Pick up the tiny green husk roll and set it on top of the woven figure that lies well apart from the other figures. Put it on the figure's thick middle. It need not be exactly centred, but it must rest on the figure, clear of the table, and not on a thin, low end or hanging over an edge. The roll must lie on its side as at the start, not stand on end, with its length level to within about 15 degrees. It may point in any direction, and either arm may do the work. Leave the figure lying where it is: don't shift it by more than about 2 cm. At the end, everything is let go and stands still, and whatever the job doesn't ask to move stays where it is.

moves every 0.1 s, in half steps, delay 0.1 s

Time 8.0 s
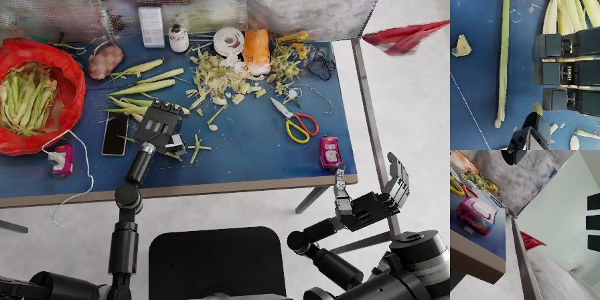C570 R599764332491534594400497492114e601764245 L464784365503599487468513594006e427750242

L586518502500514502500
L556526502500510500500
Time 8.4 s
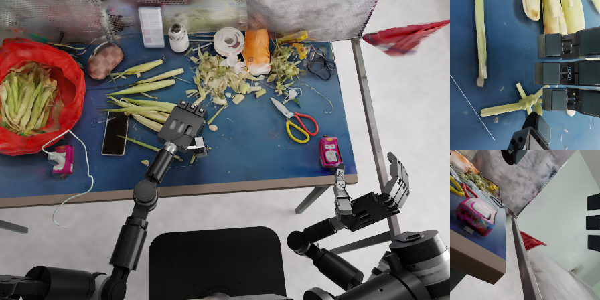C570 R599764332491534594400497492114e601764245 L477789365501599487475513596006e422753247

hold
hold
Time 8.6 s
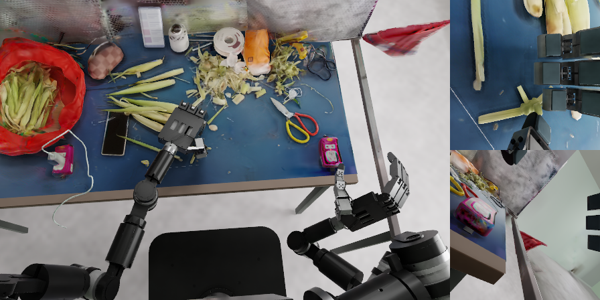C570 R599764332491534594400497492114e601764245 L476791365500599487476512596006e418754248

hold
hold
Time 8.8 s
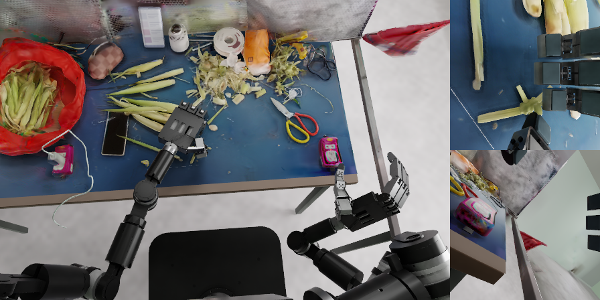C570 R599764332491534594400497492114e601764245 L476791365500599487476512596006e418754249

L502502498
L502506498
L502508498
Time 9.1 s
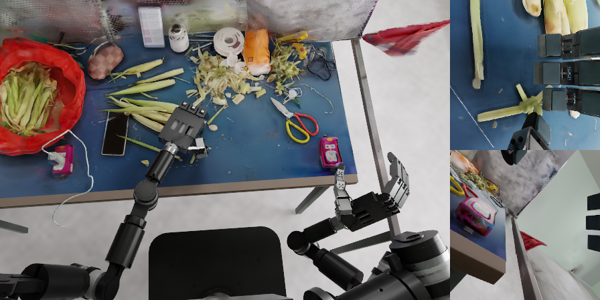C570 R599764332491534594400497492114e601764245 L477791365501599488476512596006e417755249

L500510498
L500508500
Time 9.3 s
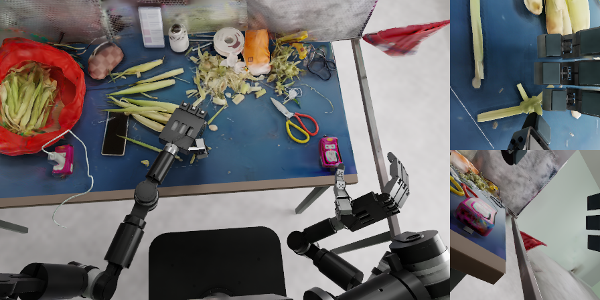C570 R599764332491534594400497492114e601764245 L477792365501599488476512596006e415755249

L500504500
hold
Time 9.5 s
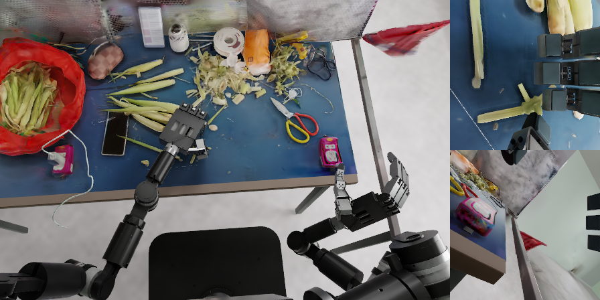C570 R599764332491534594400497492114e601764245 L477793365500599488476512596006e414755250

hold
hold
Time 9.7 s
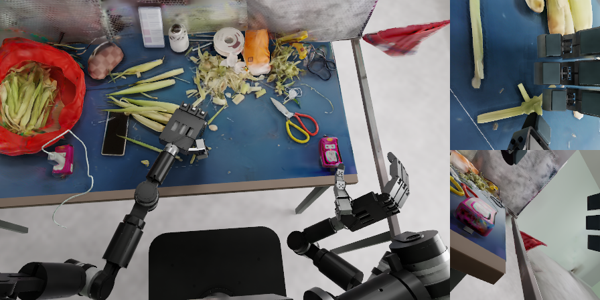C570 R599764332491534594400497492114e601764245 L477793365500599488476512596006e414756250

hold
L498502500
L498506500
L498504500500500500511
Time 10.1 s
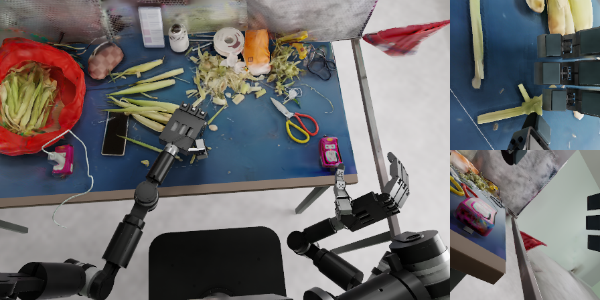C570 R599764332491534594400497492114e601764245 L477793365501599488476512596006e414756250

L498500502500500500511
hold
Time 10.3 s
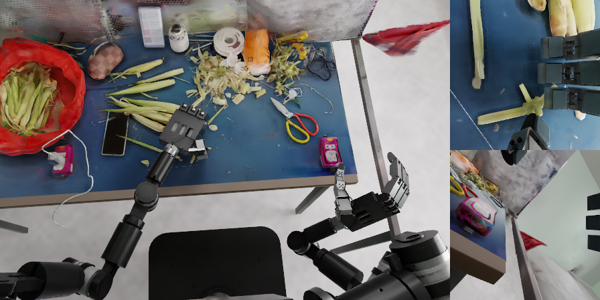C570 R599764332491534594400497492114e601764245 L477793365501599488476512596016e413756250

hold
hold
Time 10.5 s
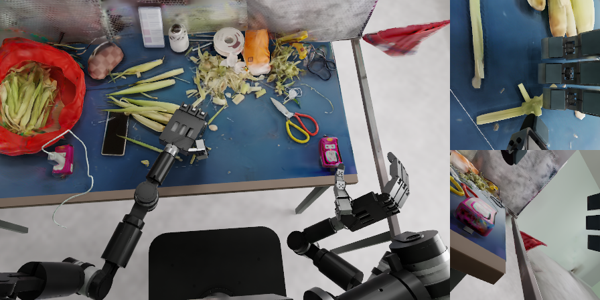C570 R599764332491534594400497492114e601764245 L477793365501599488476512596017e413756250

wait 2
L500496500
L500492500
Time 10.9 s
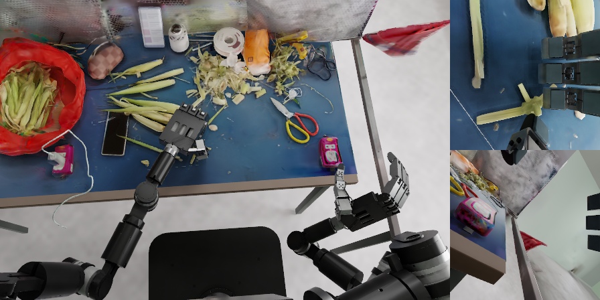C570 R599764332491534594400497492114e601764245 L477793365501599487476512596017e414756250

L500486500500498500508
L500480500500500500508
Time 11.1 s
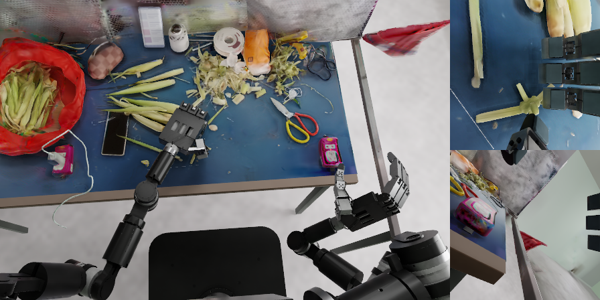C570 R599764332491534594400497492114e601764245 L477792365501599488476512596020e416755249

L502468498500500500511
L500458498500500500510
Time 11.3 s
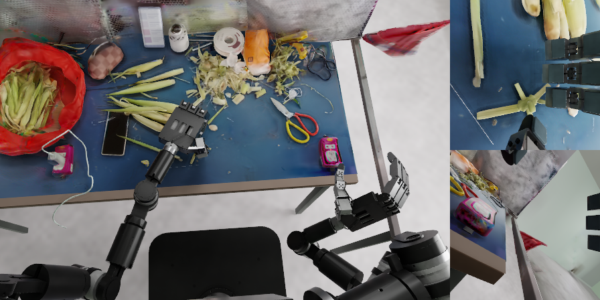C570 R599764332491534594400497492114e601764245 L477788365501599488476512596033e422752247

L502454494500500498518
L503452490500500500516e543474483
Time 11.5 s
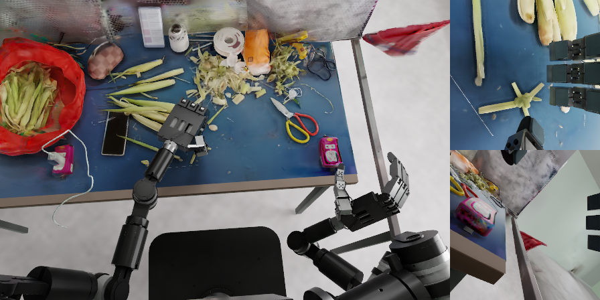C570 R599764332491534594400497492114e601764245 L477783365501599488476512596047e428749245

L505458484500500500516
L503464484500500502510
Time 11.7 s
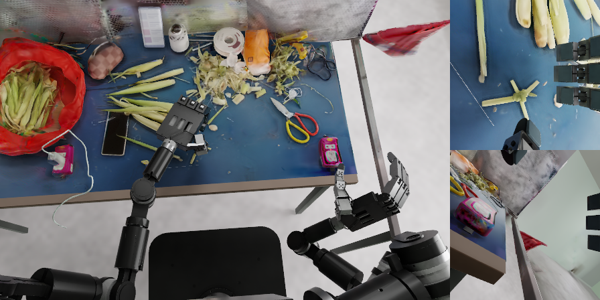C570 R599764332491534594400497492114e601764245 L478779363502599488476512596057e431747243

L503476488
L503486492e490508497
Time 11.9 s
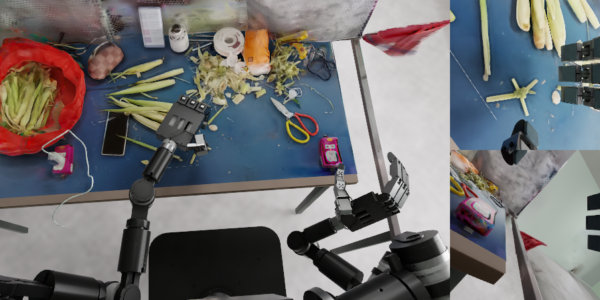C570 R599764332491534594400497492114e601764245 L478774362501599488476512596062e434745242

L500494496e480516501
L496502500
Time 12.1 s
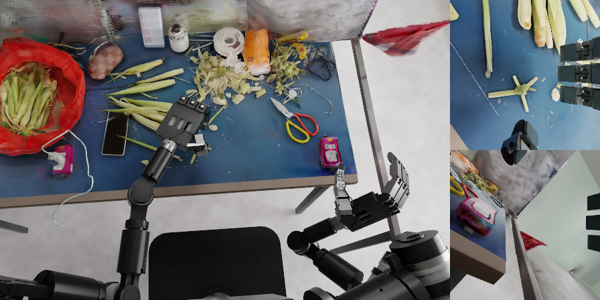C570 R599764332491534594400497492114e601764245 L478775361502599487476513596062e434746241

hold
hold
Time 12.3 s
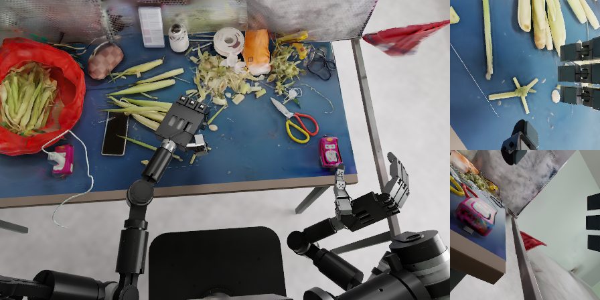C570 R599764332491534594400497492114e601764245 L478774361501599487476513596062e433746241

hold
hold
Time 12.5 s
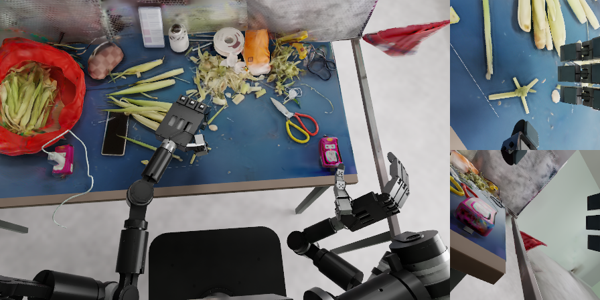C570 R599764332491534594400497492114e601764245 L478774361501599487475513596062e433746241

hold
hold
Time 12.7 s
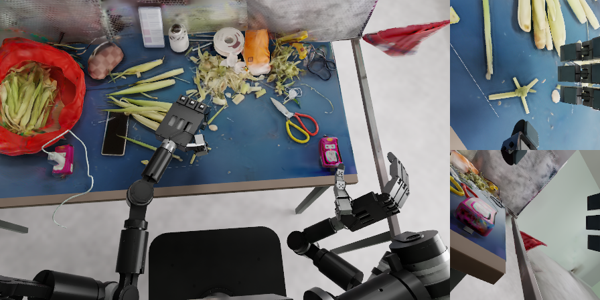C570 R599764332491534594400497492114e601764245 L478775361501599487475513596062e433746241

hold
hold
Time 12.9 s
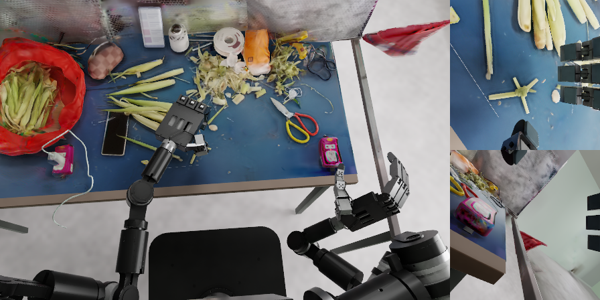C570 R599764332491534594400497492114e601764245 L478775361501599487475513596062e433746241

hold
hold
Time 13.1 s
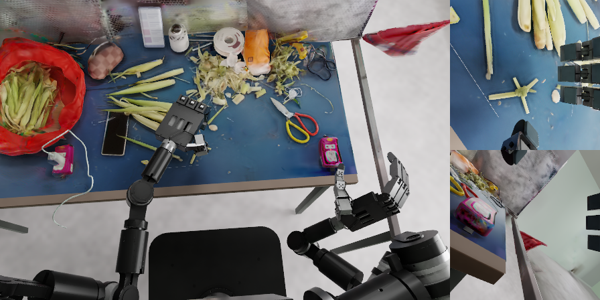C570 R599764332491534594400497492114e601764245 L478775361501599487475513596062e433746241

hold
hold
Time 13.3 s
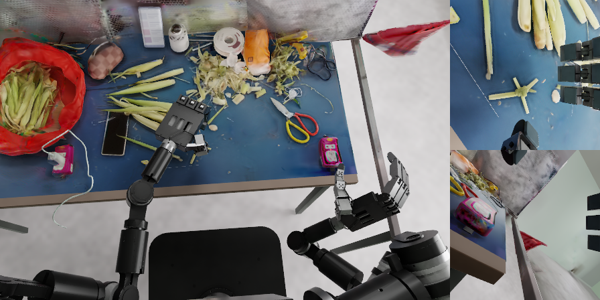C570 R599764332491534594400497492114e601764245 L478775361501599487475513596062e433746241

done
